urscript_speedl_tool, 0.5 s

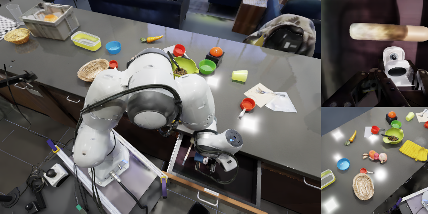R 270 891 224, -2 100 0, 36 1 93, 38. Camera 796, 0 83 55, 100 0 0

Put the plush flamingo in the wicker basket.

speedl(in_tool([-0.001, 0.001, 0.000, 0.00, -0.01, 0.00]), a=5)
rq_move(106)
